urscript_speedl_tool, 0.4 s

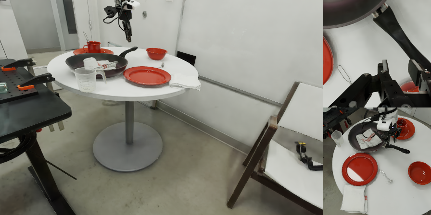R -180 189 1051, 12 97 20, -38 -14 91, 36. Camera 340, 6 53 85, 99 -11 0

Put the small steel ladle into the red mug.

speedl(in_tool([-0.072, -0.088, 0.045, 0.00, -0.32, -0.36]), a=5)
rq_move(151)
